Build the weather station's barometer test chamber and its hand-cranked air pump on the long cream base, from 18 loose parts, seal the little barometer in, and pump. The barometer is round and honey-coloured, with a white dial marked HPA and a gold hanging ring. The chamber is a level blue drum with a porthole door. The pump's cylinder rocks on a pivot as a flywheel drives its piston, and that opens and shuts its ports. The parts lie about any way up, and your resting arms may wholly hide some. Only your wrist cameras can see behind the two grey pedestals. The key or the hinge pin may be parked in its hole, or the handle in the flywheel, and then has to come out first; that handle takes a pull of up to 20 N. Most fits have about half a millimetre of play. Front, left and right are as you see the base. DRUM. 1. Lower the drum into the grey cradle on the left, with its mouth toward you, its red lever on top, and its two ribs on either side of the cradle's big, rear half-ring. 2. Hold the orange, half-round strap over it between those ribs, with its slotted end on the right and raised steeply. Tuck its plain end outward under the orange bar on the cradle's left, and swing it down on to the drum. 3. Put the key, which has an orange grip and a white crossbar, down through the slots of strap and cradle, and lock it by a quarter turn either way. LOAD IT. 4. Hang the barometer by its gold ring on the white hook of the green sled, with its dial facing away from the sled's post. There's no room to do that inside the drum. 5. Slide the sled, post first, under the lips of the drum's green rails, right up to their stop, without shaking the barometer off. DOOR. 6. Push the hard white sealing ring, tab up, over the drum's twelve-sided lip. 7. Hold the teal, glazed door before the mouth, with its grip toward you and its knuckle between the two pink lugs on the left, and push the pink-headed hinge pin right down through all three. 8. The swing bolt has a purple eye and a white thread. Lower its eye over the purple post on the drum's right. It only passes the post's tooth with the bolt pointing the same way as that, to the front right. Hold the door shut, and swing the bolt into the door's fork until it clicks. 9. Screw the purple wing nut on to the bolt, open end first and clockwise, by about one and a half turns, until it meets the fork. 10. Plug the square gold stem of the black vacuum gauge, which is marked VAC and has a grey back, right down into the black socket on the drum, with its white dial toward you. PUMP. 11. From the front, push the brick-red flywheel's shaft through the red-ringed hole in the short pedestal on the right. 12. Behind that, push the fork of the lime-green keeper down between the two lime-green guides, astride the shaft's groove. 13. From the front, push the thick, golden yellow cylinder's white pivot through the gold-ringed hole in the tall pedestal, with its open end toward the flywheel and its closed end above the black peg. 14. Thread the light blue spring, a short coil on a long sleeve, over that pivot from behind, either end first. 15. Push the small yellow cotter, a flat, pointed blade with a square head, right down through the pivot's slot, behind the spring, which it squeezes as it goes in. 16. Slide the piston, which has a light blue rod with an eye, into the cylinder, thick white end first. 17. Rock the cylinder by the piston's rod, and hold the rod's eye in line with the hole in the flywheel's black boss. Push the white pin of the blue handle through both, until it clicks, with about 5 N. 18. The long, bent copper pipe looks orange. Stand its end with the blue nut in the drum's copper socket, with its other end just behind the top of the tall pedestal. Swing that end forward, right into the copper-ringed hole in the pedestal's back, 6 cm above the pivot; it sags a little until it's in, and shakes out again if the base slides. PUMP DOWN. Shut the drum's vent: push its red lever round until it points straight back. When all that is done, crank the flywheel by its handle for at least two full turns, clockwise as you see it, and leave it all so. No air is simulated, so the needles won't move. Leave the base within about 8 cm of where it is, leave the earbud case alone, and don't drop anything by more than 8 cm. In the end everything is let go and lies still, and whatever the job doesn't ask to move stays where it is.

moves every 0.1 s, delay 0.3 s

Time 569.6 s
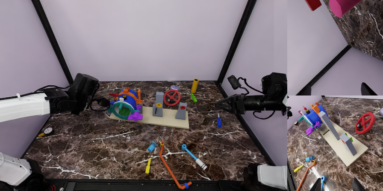C540 R574601360425547546565539565042 L424600385472548583452568445070

L458520498485490500500
L461518497486490499500
L461519495485490498500
L460521492484489498500
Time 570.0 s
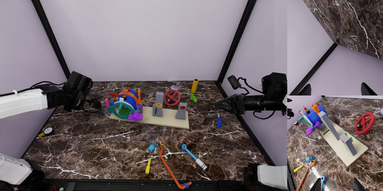C540 R574601360425547546565539565042 L413607385465558574455559433070

L464519492485490498500
L464520490484489497500
L465523488483489496500
L469521489485490497500
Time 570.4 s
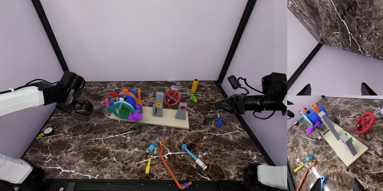C540 R574601360425547546565539565042 L401613382460568561463549421070

L468523486483489496500
L468524483482488495500
L472520485485489495500
L472521483484488494500
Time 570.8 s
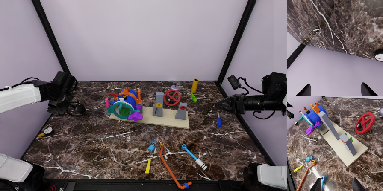C540 R574601360425547546565539565042 L391619379458577547472539412070

L472522482483487492500
L468527481481485490500
L468529480480484489500
L479522485485489492500
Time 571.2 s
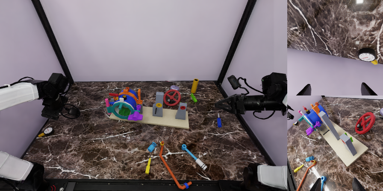C540 R574601360425547546565539565042 L381626373459586529486525404070

L484519487486490491500
L486517490488491492500
L483517490488489492500
L486515491489491494500
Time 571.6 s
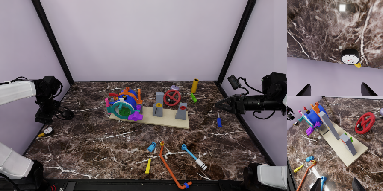C540 R574601360425547546565539565042 L375633369464593512500512401070

L490513491491493495500
L493511493492494496500
L492511493493494496500
L492512492492493497500
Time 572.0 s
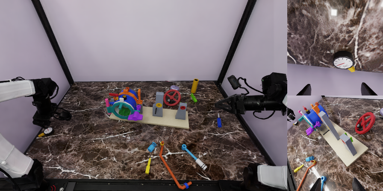C540 R574601360425547546565539565042 L371636367468595503507505400070

L492511493493493497500
L492511493493493497500
L492511493493493497500
L493508494494494498500
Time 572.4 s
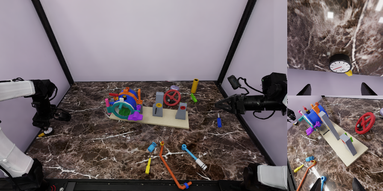C540 R574601360425547546565539565042 L370639366471596499510502401070

L494505495495495499500
L495503496496496499500
L495502496496496500500
L495502496496496500500
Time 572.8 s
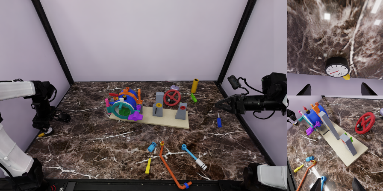C540 R574601360425547546565539565042 L370641365473596496513499401070

L495502496496496500500
L495502496496497500500
L497502496497498500500
L499500497
hold
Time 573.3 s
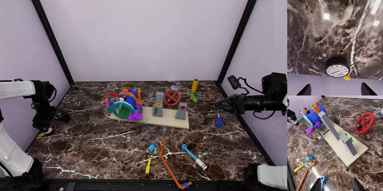C540 R574601360425547546565539565042 L369642365474596494515498401070

hold
hold
hold
hold
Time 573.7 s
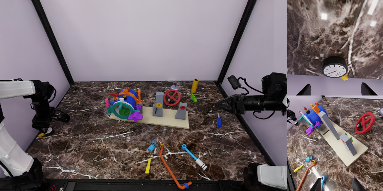C540 R574601360425547546565539565042 L369642364474596492516496401070

L499503503501500500500
L498506505502500501500
L497508505
L497510504
L497511503
L496513501
L496515499
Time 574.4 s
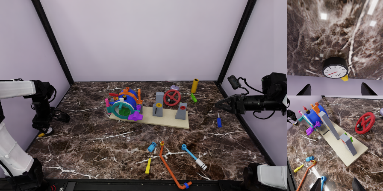C540 R574601360425547546565539565042 L368643365474596492516496401070

L496517497
L497517496
L497517496
L497517495
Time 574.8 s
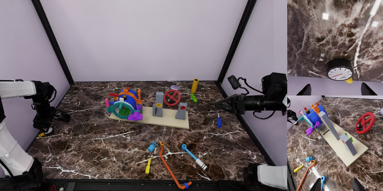C540 R574601360425547546565539565042 L367645366474596493517498402070

L497517494
L497515494
L498514494
L498514494498502500500
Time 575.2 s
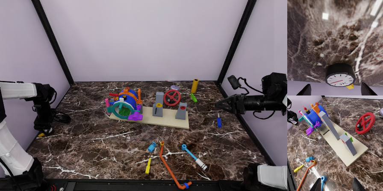C540 R574601360425547546565539565042 L367647366474596493518498402070

L498513493498502500500
L499512494498502500500
L499510494498503500500
L500508495499503500500
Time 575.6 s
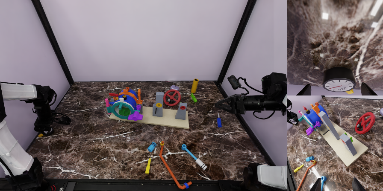C540 R574601360425547546565539565042 L366649365474596493519498402070

L500508495499503500500
L500508494499503500500
L500506495
L499503498
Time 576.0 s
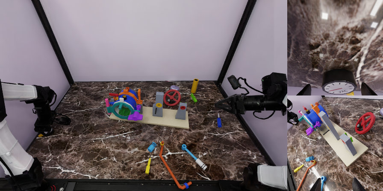C540 R574601360425547546565539565042 L366651365474596492519497402070

hold
hold
hold
L500499500500499500460
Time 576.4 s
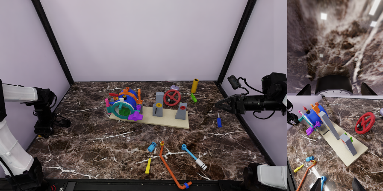C540 R574601360425547546565539565042 L366652364474596492516496401070

L500499500500499500460
L500499500500499500460
L500499499500499500460
L500499499500499500460
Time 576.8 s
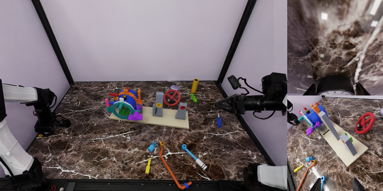C540 R574601360425547546565539565042 L366652364474596492516497401045

L500499499499499500460
hold
hold
hold
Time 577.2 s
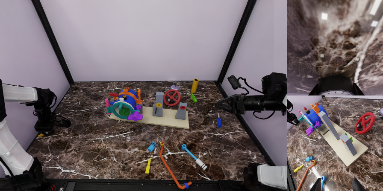C540 R574601360425547546565539565042 L366652364474596492516496401045

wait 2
L500499501
L500499502
L500499503
L500499503
L499499503
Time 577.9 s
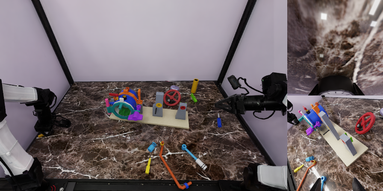C540 R574601360425547546565539565042 L366652364474596492517496402045

L500499502
hold
hold
hold
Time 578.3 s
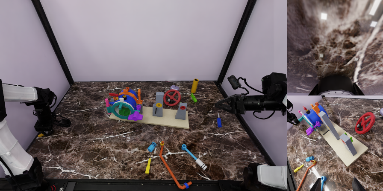C540 R574601360425547546565539565042 L366652364474596492517496402045

L501488501
L501477501
L505465511504500503490
L510458519508500505490
L515459527513499507490
L521463533517499508490
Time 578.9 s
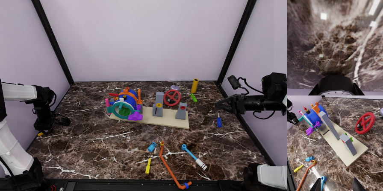C540 R574601360425547546565539565042 L366648365474596491518496402045

L519471531516498508490
L519474531517497508490
L520471534520496507490
L520471535521496506490
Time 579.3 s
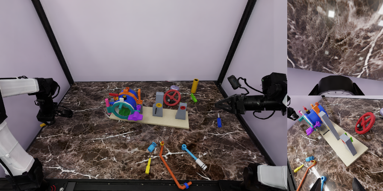C540 R574601360425547546565539565042 L372639374469595502517507402045

L523468538523496505490
L524466539525496504490
L525465538525496503490
L532461539528496502490
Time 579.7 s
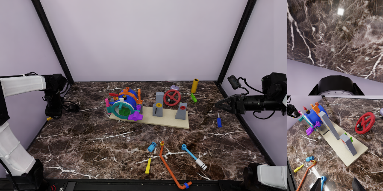C540 R574601360425547546565539565042 L378634381464592512517520404045

L537456541531495500490
L544450542534495498490
L548446541535495496490
L549444537536494493490
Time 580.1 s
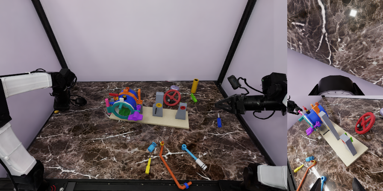C540 R574601360425547546565539565042 L390627391461587530518539410045

L550443533536494491490
L551443528536493489490
L552440525535494487490
L553439522535494484490
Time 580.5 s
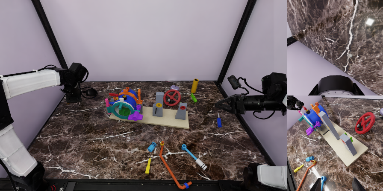C540 R574601360425547546565539565042 L404619398464580547520556420045

L553438519535494482490
L549442514533494481490
L546445510531494481490
L537450508527495482490
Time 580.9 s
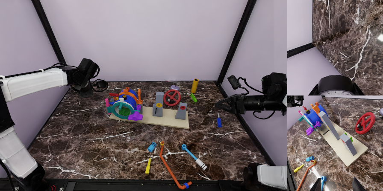C540 R574601360425547546565539565042 L420609403470571564527570434045

L536450506526495481490
L538451504526496479490
L534453503524496481490
L538455500525497478490
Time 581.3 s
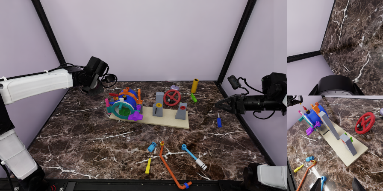C540 R574601360425547546565539565042 L433603403477563574537576447045

L540457498525496477490
L532461498522496479490
L535468494521497477490
L535475491521497475490
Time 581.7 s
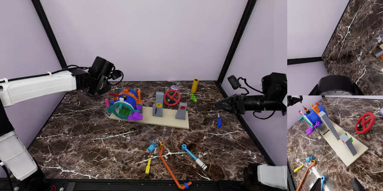C540 R574601360425547546565539565042 L444598402484554582547577458045

L527479493518497479490
L531486487517498477490
L530486487517498476490
L525488488516497478490
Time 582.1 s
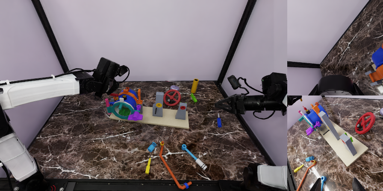C540 R574601360425547546565539565042 L456595399493546589559574467045

L524489487515498479490
L520488489514498479490
L517492489512498480490
L514493490510498483490
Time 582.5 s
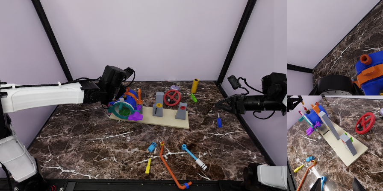C540 R574601360425547546565539565042 L464595395499538592569567472045

L511494492509498485490
L507497495508498487490
L505501495507498489490
L505504495506499491490
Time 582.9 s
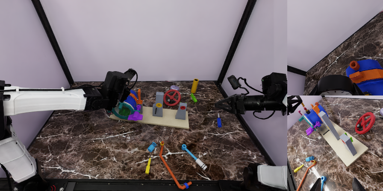C540 R574601360425547546565539565042 L469595392503533594576560476045

L506503495506499491490
L506504495506499492490
L505502496505499492490
L503500497505499493490
